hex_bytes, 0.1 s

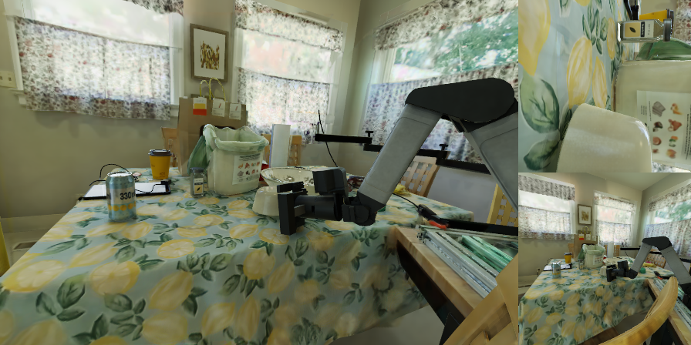R 89 227 622, -70 26 66, -15 -96 21, 73. Camera 276, 1 22 98, 100 -7 0

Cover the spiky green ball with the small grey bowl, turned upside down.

8057D17D585580681D000
